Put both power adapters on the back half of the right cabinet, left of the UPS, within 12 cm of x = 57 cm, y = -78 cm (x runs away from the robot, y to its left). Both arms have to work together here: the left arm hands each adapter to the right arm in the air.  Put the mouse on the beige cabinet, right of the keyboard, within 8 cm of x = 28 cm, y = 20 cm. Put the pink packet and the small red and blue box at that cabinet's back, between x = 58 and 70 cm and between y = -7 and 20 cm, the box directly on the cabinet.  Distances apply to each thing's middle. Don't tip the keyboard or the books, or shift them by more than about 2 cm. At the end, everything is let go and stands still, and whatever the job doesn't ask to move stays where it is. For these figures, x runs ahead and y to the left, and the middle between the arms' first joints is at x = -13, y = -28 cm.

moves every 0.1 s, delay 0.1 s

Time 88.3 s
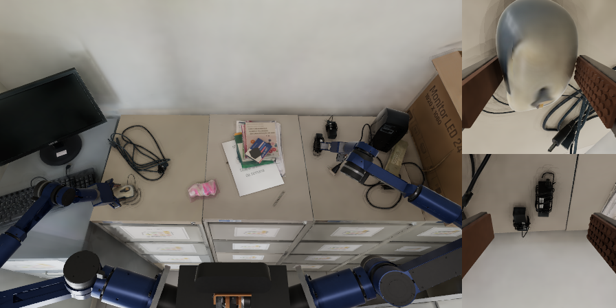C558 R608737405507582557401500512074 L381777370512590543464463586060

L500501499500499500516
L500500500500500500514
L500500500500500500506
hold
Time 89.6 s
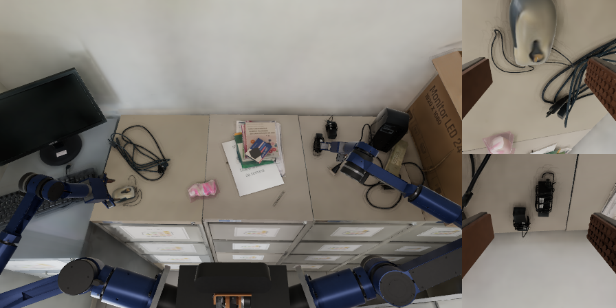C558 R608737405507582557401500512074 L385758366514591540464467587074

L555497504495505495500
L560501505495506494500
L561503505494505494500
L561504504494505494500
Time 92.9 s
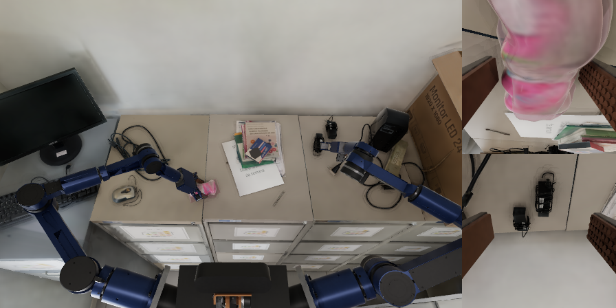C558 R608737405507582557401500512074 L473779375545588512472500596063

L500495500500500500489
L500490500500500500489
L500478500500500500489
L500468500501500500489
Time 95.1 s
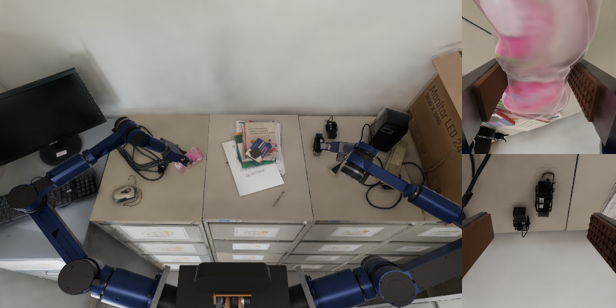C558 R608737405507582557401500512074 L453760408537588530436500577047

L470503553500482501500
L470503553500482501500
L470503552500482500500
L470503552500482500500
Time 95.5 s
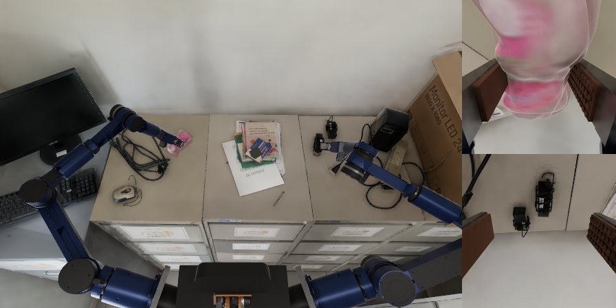C558 R608737405507582557401500512074 L440761432526588539417500556047

L471503552500482500500
L473506550500483500500
L474509547500485500500
L480520536500491500500
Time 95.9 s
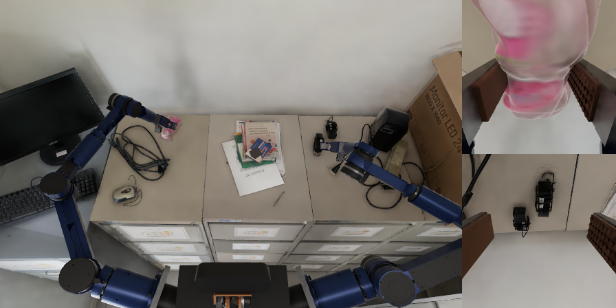C558 R608737405507582557401500512074 L426763455515588545405500532047

L485530526500495500500
L492530515
L496526507
L498518503
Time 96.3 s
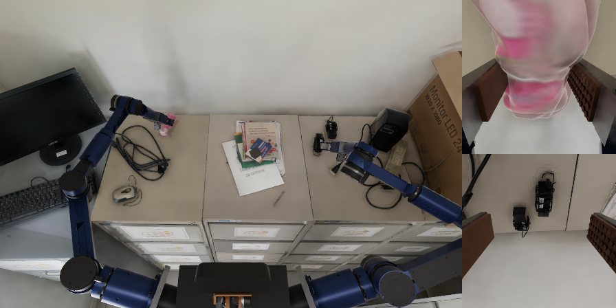C558 R608737405507582557401500512074 L420775465511588546403500525047

L500510500
L500504499500500500529
L500501499500500500529
L500500500500500500521
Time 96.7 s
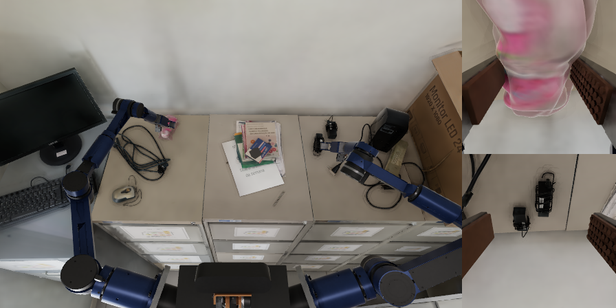C558 R608737405507582557401500512074 L421777465512588546403500525062

L500500500500500500505
hold
hold
L500493498
L499486496
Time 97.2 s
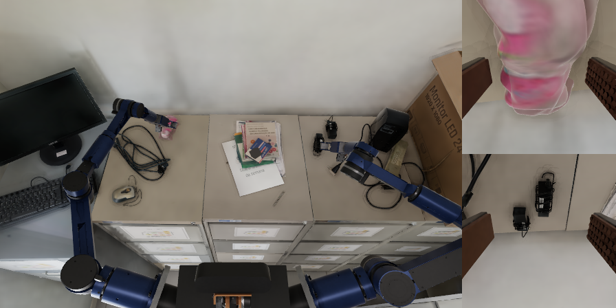C558 R608737405507582557401500512074 L421777465512588546403500525074

L498471493
L496458489
L504457484501503503495
L512462480502506505495
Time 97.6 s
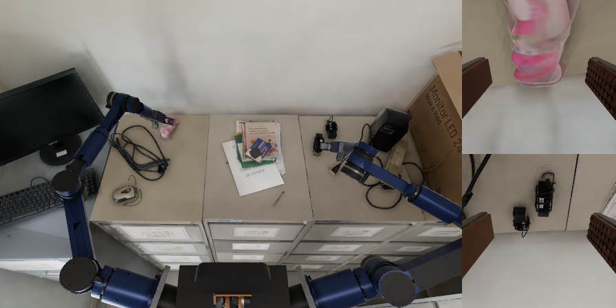C558 R608737405507582557401500512074 L420764461511588545403499526074

L525472473504511509495
L534480467505514512489
L542485464505516514489
L545488463505517515489
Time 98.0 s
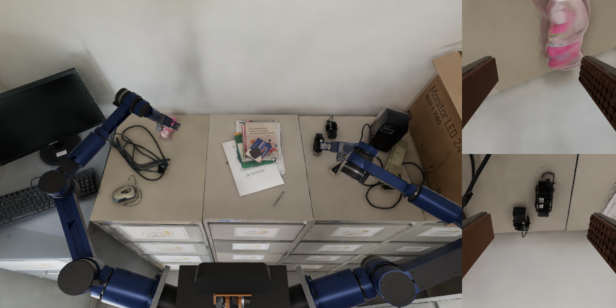C558 R608737405507582557401500512074 L432754448506587549411482542063

L546488462506517515489
L547489461506517515489
L547489461505517515489
L547490461505517515494
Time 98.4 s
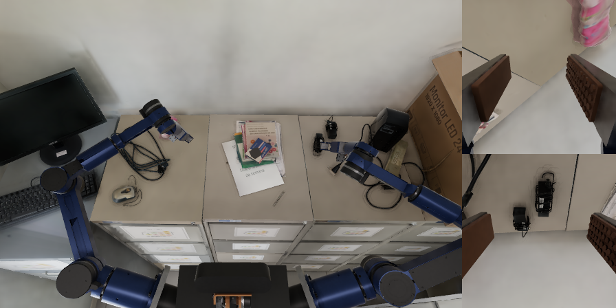C558 R608737405507582557401500512074 L451749431499583555431459560047

L548492464507517514500
L550494466508517513500
L551497468508517512500
L552500470509516511500
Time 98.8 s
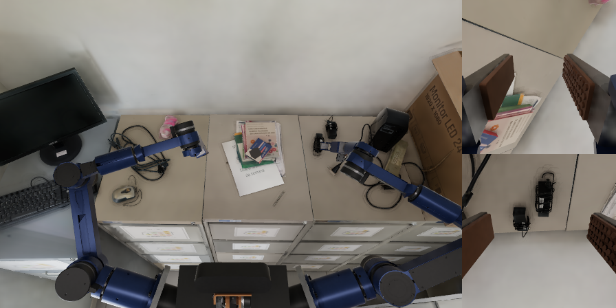C558 R608737405507582557401500512074 L472746416497576564458441569043

L554504473511516510500
L556507475511516509500
L557511477511516507500
L558513479512516506500
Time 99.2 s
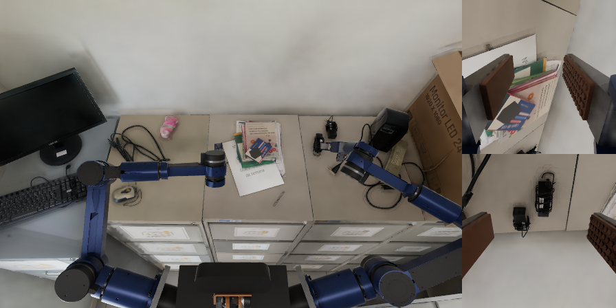C558 R608737405507582557401500512074 L495747405504564576484425564043

L557514479513515506500
L558515478513515506500
L552518484511514506500
L545520489509512505500
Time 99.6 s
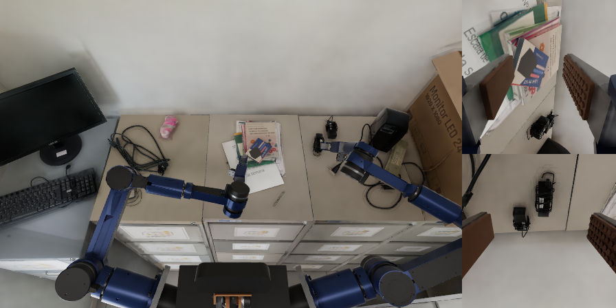C558 R608737405507582557401500512074 L520753397517549585504413549043

L529524501505507503500
L515529511501503501500
L506522512
L502515508
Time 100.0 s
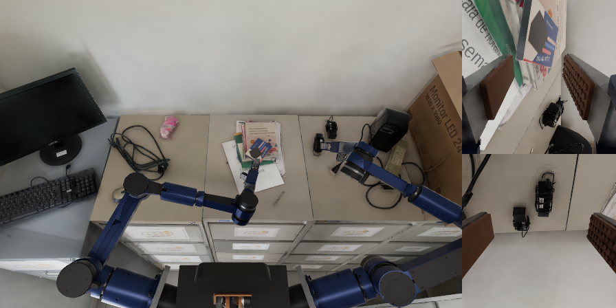C558 R608737405507582557401500512074 L531762399524544587511410543043

L501507504
hold
hold
hold
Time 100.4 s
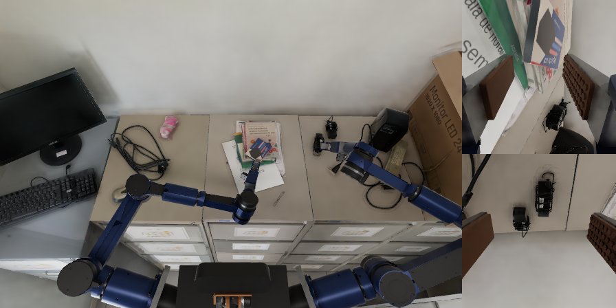C558 R608737405507582557401500512074 L531765400524544587511410543043

L500503502
L500506504
L501511508
L502516511501499500500
L502514512
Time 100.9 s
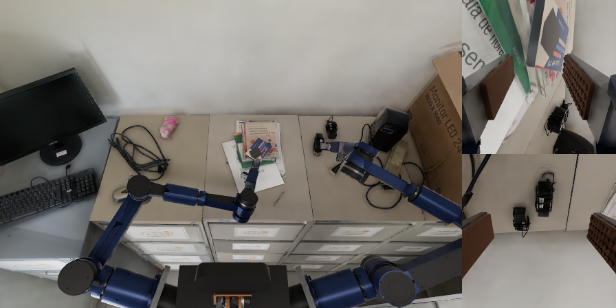C558 R608737405507582557401500512074 L532768403523544587511410542042

L503510512
L503504513
L503501514
L503500513
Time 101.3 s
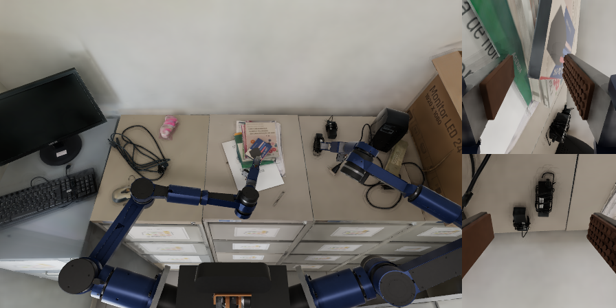C558 R608737405507582557401500512074 L533772409523543587511410542042

L503500512
L502500509
L501500505
L501495502500500500495
